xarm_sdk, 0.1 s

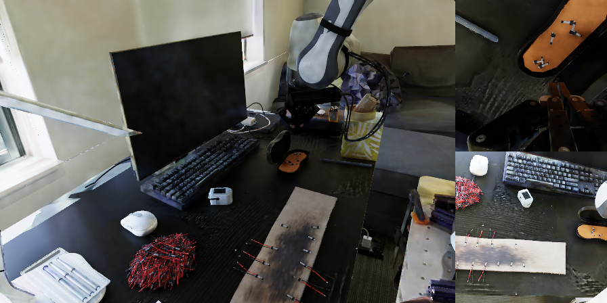R 490 -279 111, 12 -18 -98, 75 66 -3, 4. Camera 158 611 497, 50 -75 -44, -84 -54 -5
arm.set_servo_cartesian([490.4, -279.3, 110.9, -178.2, 12.5, 132.0])
arm.set_gripper_position(43)

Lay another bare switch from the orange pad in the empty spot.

arm.set_servo_cartesian([480.8, -275.5, 138.2, -177.7, 9.8, 133.2])
arm.set_gripper_position(0)
